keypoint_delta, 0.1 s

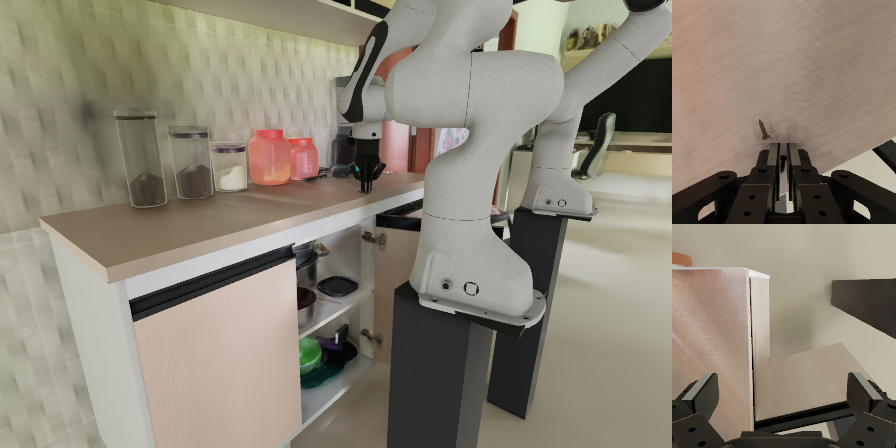R 447 -80 1371, -2 100 0, 76 2 -65, 85. L 98 215 1129, 0 100 0, 94 0 33, 5. Camera 603, 0 29 96, 100 0 0

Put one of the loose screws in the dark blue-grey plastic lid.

L499494499495500499505500502
